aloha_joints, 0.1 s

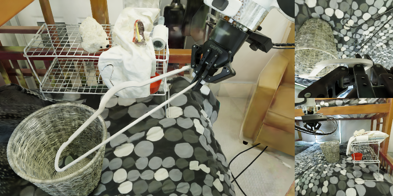R joints 36 -42 -22 -146 10 125 -69, 395 156 449, 18 45 -87, -98 20 -9, 10. Camera 126 575 807, 56 -53 -64, -69 -73 0
[0.633, -0.737, -0.392, -2.552, 0.178, 2.188, -1.199, 0.11]

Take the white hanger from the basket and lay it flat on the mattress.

[0.715, -0.747, -0.687, -2.633, 0.249, 2.228, -1.539, 0.00]
